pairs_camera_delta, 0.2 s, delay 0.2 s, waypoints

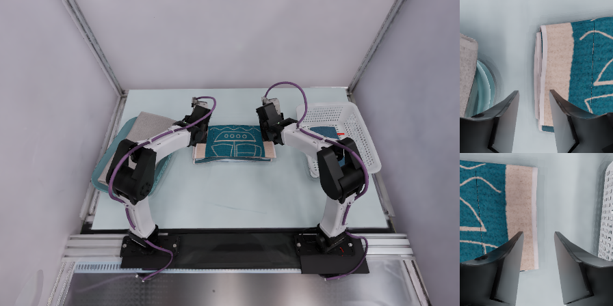R 179 -78 1035, 15 -22 97, 98 -13 -18, 40. L -146 -70 1043, -14 -20 97, 98 10 17, 40. Camera 943, -2 -51 -86

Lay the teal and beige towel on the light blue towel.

R: position x=+3 y=-11 z=-114 rotation rx=-2.3 ry=-8.9 rz=+6.1 grip=+30 | L: position x=-7 y=-14 z=-116 rotation rx=-1.5 ry=+10.0 rz=-5.8 grip=+30
